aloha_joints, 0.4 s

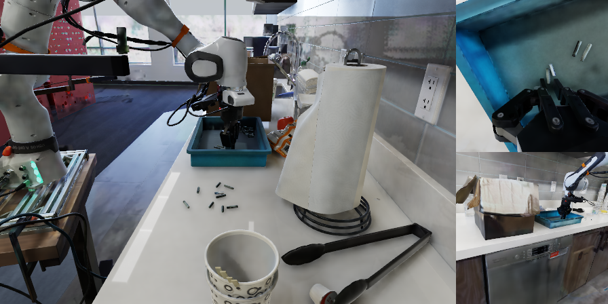R joints -9 26 -5 -111 4 136 17, 604 -144 19, -2 1 -100, 55 83 0, 21. Camera 383 -968 380, 23 89 -39, 97 -25 0
[-0.158, 0.451, -0.083, -1.930, 0.065, 2.382, 0.298, 0.24]

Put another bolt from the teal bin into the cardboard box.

[-0.155, 0.450, -0.085, -1.946, 0.065, 2.411, 0.317, 0.00]
